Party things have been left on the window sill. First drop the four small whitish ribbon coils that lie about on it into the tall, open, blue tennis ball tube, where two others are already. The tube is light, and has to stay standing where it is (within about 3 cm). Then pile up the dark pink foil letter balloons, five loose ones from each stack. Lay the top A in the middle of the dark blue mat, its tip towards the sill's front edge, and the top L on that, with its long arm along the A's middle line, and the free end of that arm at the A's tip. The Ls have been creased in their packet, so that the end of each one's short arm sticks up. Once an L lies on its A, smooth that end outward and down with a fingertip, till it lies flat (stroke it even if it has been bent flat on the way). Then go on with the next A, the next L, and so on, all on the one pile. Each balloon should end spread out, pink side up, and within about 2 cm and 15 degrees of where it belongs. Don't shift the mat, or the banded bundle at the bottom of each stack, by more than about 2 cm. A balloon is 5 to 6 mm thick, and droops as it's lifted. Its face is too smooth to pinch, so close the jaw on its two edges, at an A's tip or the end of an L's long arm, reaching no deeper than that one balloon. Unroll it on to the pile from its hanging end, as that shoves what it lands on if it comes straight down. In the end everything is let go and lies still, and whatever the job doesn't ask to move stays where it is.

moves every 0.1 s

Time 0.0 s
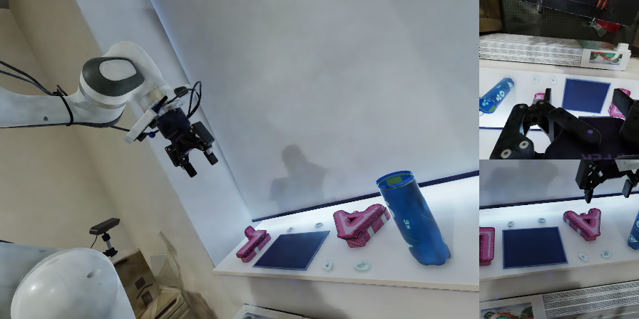C501 R478502390509599506423503563088e388447302

R503505507
R505509513
R510519527499502501500
R513524535
R517531545499502501495
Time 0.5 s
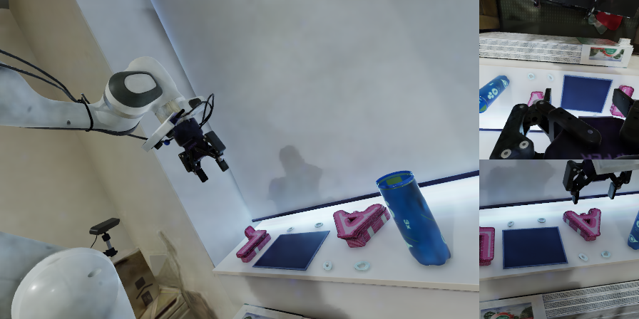C501 R483510401509600504424504565087e396442310

R519533549499503501495
R519535552499503501493
R520534553499503501500
R520534552499503501495
R520533551499503501500
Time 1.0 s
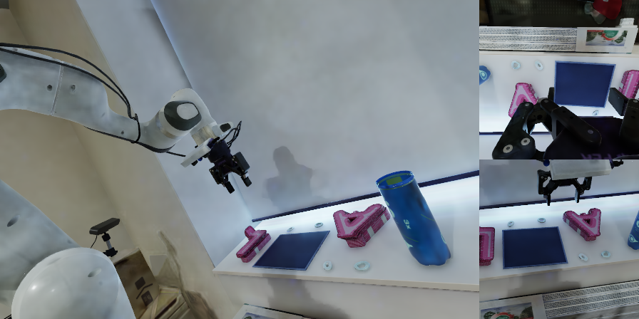C501 R492529428506600502427503568078e417434333

R521534551499503500495
R521534550499503500500
R521534550499503501495
R521533551499503501500
R521533552499503501500
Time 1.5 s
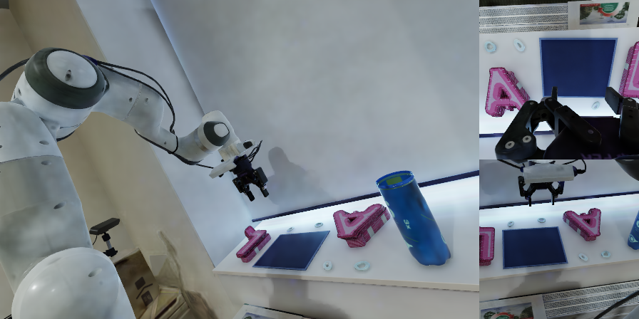C501 R502548454505600501431503572071e439440358

R520534552499503500500
R521534551498503501495
R522534551498503501495
R522533551498503501493
R521533551
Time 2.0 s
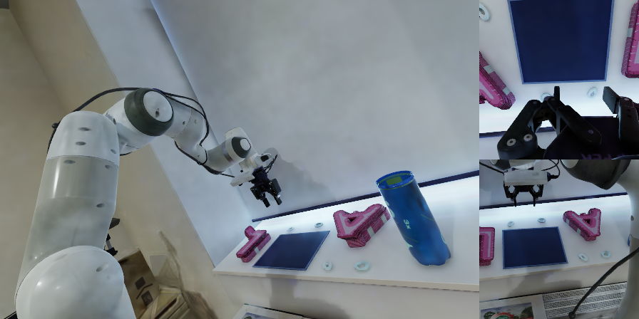C501 R511566480503600499434503575064e456459380

R518528544499502500500
R516524537499503501500
R512514524
R508509517
R504503507
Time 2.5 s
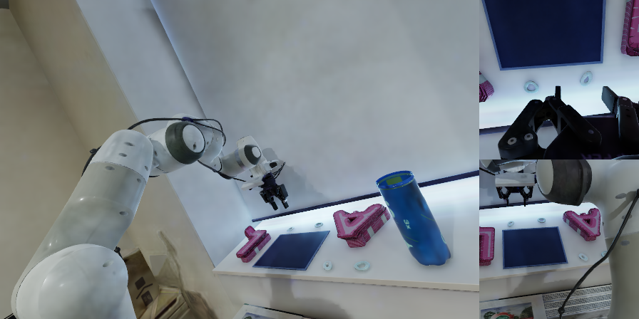C501 R517576495502600498436503577063e462477393

R502500502
hold
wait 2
R500506502499501500500
R499512505
R498525511500503500500
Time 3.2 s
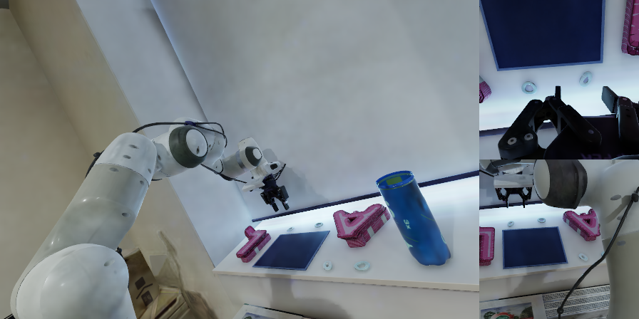C501 R517580496501600497437503578063e462481395

R499532514500504499500
R499537516500505499500
R499537517500505499500
R499534513501503500500
R501532509501502500500
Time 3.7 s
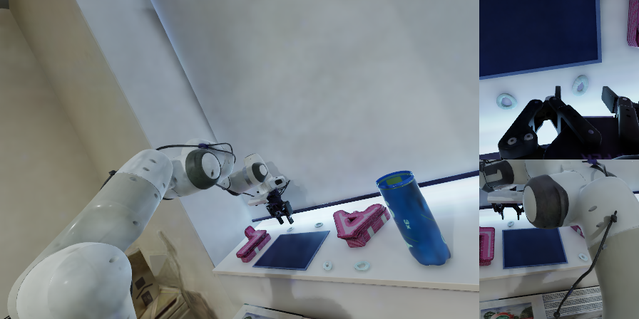C501 R515598502502600497442504582063e462496401

R502522504
R501515503
R500507502
R500506501
R501504501500501500460
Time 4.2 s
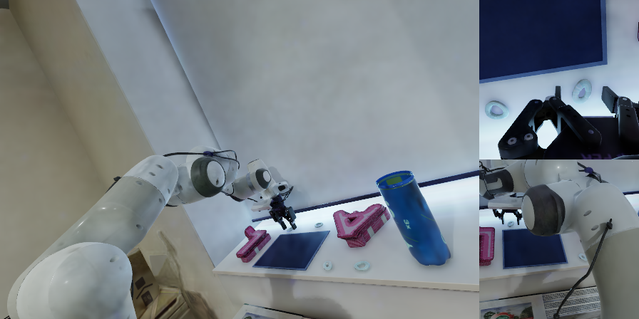C501 R515605503502600497443503582061e462502402

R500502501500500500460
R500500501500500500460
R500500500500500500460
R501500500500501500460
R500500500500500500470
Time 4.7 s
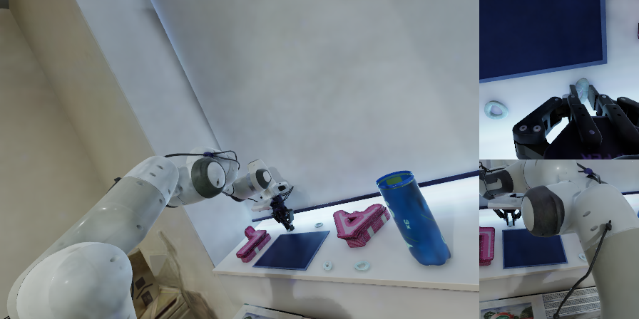C501 R516605503502600497443504582020e462502402

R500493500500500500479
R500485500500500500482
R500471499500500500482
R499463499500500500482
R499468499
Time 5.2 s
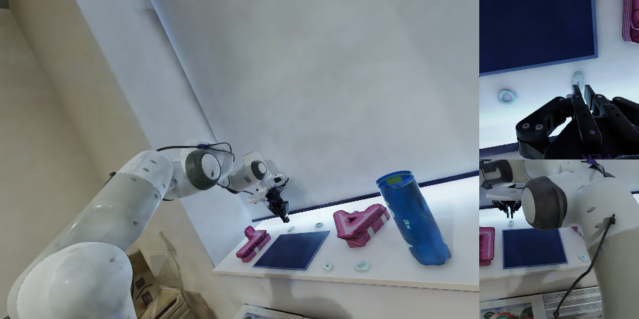C501 R516593504502600497443504582010e461496402

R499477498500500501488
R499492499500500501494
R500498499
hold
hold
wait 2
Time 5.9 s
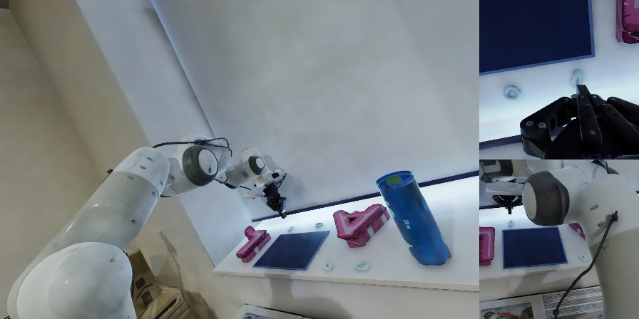C501 R516589503502600497443503582001e461493401

hold
hold
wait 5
R500507500500500500540
R501514501500500500540
R501520501500500499540
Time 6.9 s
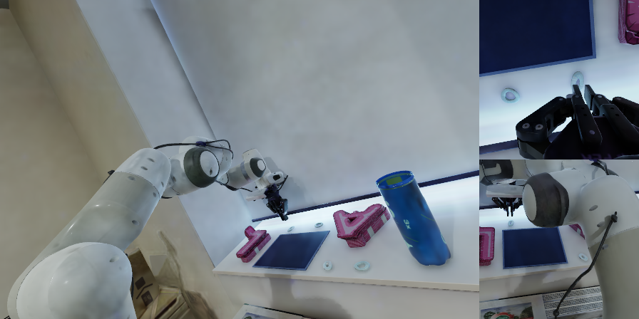C501 R516593503501600497443503582017e462495401

R502520502500500499540
R501519501500500500535
R502519501500501500526
R502518501500500499517
R501515501500500499508
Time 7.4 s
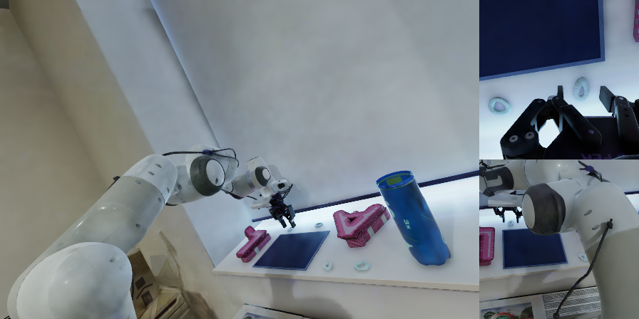C501 R516603503502600497443503582057e462501402

R500510501
R501507501
R502503501500501500460
R501501501500500500460
R500499500499500500460
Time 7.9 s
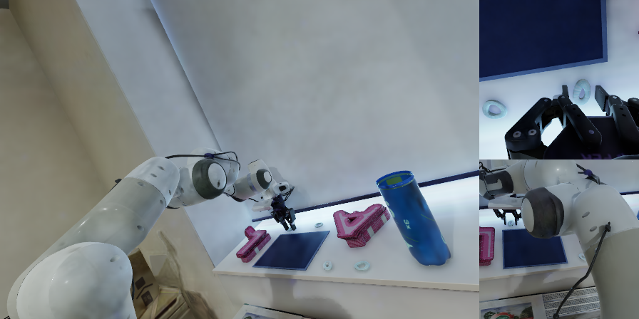C501 R516605504502600498443503582039e462503403

R500500499499500500460
R500501499499500500466
R501502500500500500476
R500502500500500500483
R500501500500500500483
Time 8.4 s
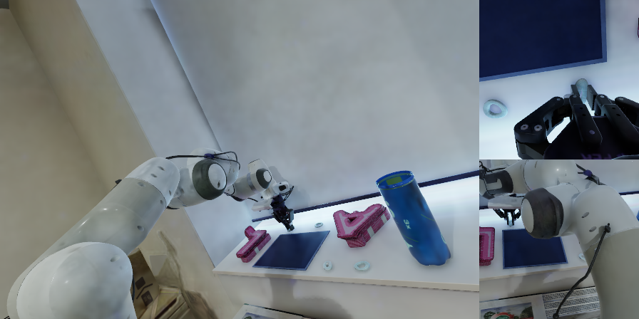C501 R516605504501600497443503582018e462503403

R500501500500500500483
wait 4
R500494499
R500486499
R500471498
R499460497
R499465495
R499475495
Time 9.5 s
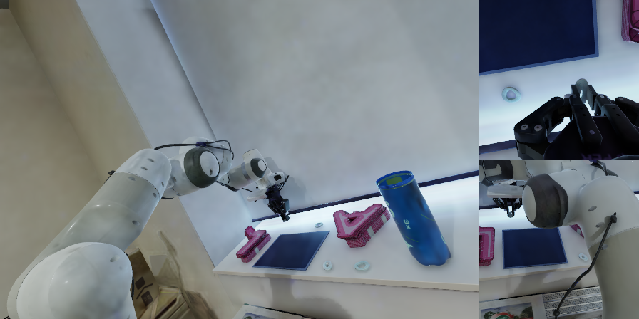C501 R517591503502600497443503582018e461495401

R499489497
R498494499
R498497500
R499498500
R499497501
R499497500
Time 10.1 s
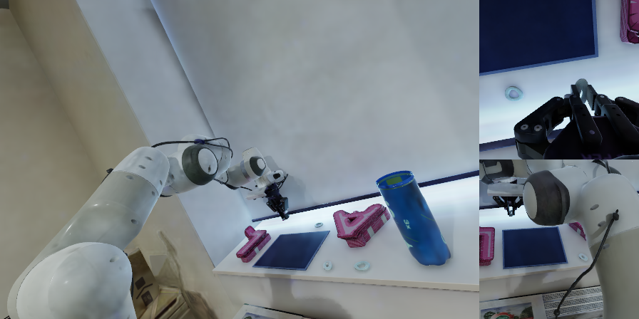C501 R516590502502600497443503582018e461492400

R499498500
hold
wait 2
R504497493
R507493486
R513487472
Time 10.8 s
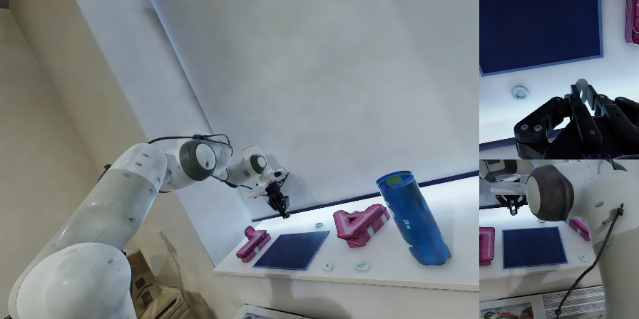C501 R519587498501600497443503582018e462488398

R515484464
R519481453
R522478447
R523477444
R523477445
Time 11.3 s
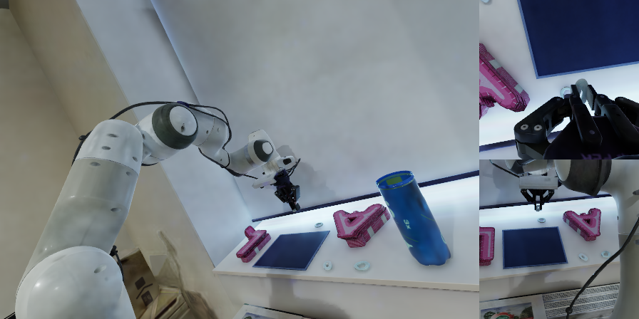C501 R530576473501600497443503582018e464467383

R523478447
R523477447
R523476446
R523477446
R523478447
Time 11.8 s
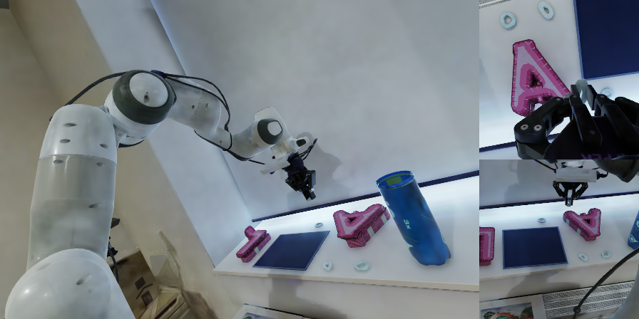C501 R543564445501600497443503582018e462454368

R524478447
R523477447
R523476447
R523478446
R524480446
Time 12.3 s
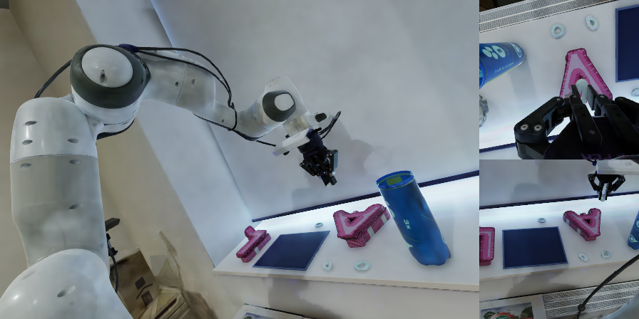C501 R556552416502600497443503582018e459447356

R525485445
R525488445
R524494445
R524498445
R521502453
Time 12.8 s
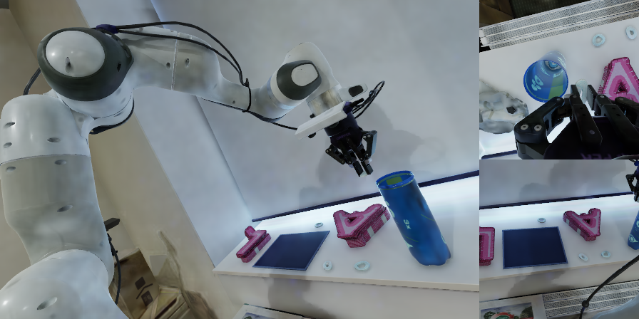C501 R569548387501600497443503582018e460445349

R519505461
R514506476
R510505484
R505501494
R503499499
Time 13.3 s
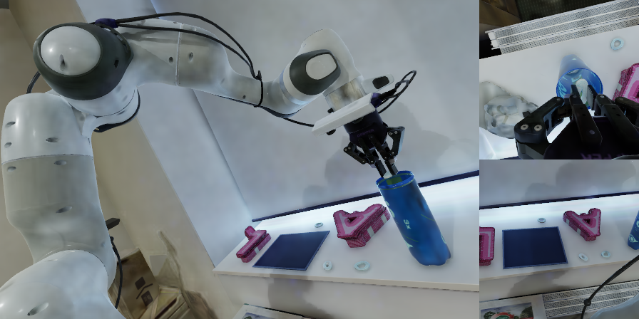C501 R574550376501600497443503582018e463446347

R502499501
hold
hold
hold
hold
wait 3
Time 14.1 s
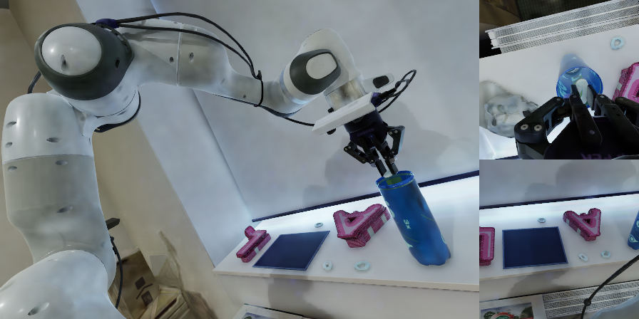C501 R574550377501600497443503582018e463446347

R500500500500500500540
R500500500500500500540
R500500500500500500540
R500500500500500500533
R500500500500500500524
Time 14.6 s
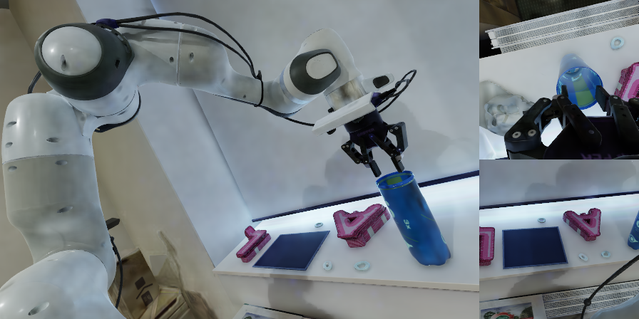C501 R574550377501600497443503582050e463446347

R500500500500500500515
R500500500500500500506
hold
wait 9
R497498508
R495496515
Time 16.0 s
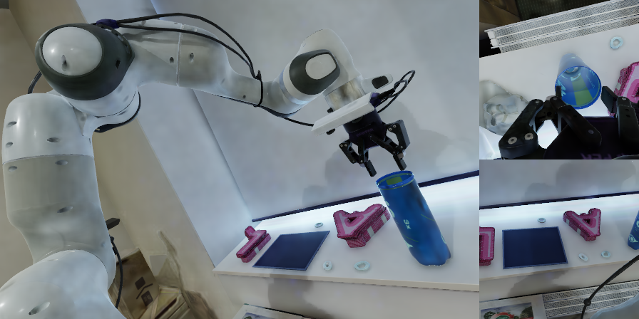C501 R574549379501600497443503582061e463446347

R491494530
R488494538
R484498550
R483502555
R483510558
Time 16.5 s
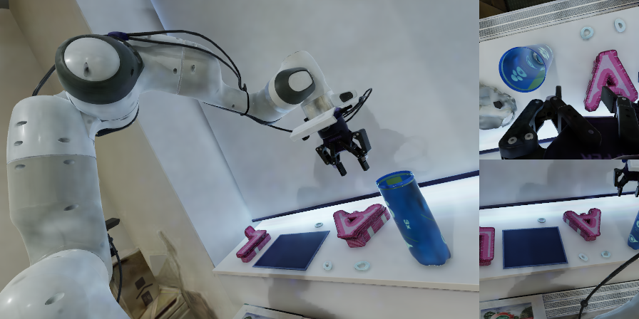C501 R566549403501600498443502582061e462447354

R485514556
R485520554
R486522554
R486526554
R487527553
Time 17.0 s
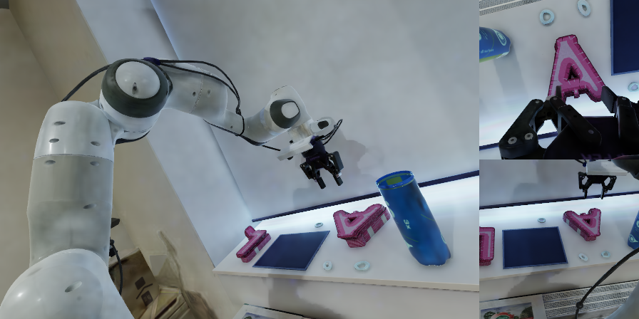C501 R557560432501600497443503582061e465455365

R487527553
R487526552
R486526553
R487527553
R487527553
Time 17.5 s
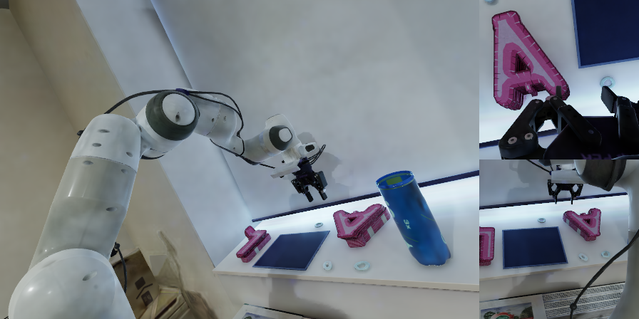C501 R548575460501600498443503582061e469468379

R488526552
R489521545
R492517538
R496510524
R498507516
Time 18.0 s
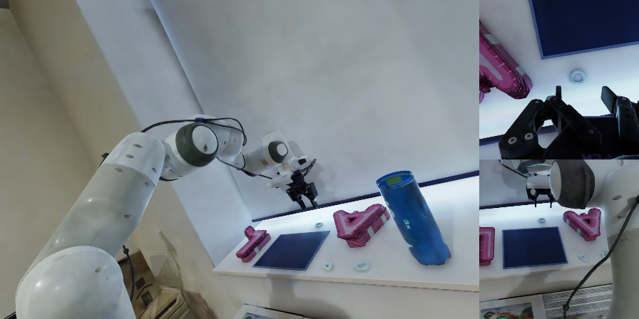C501 R543585480501600497443503582061e470483390

R500502506
R500500502
hold
hold
hold
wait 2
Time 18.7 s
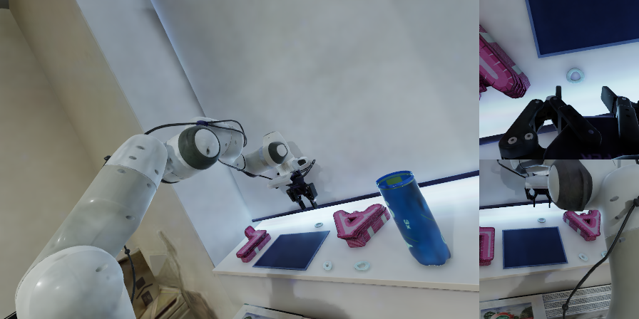C501 R542585481501600497443503582061e470485391

hold
hold
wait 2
R501506500
R501513500
R501526501
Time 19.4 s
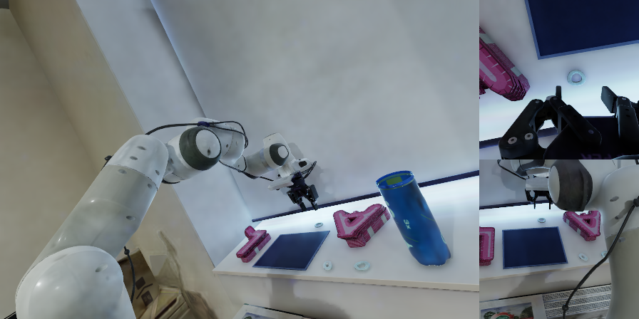C501 R542589480501600497443503582061e470487392

R501533501
R501533501
R502529502
R502519502
R502513501
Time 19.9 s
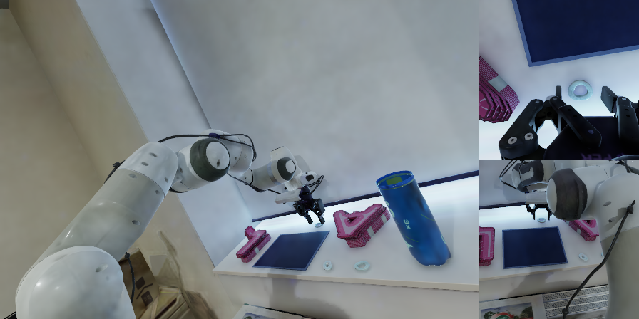C501 R542603480501600497443503582061e472494393

R502507501
R502506501
R502504501500500499460
R501502501500500499460
R501499500500500499460
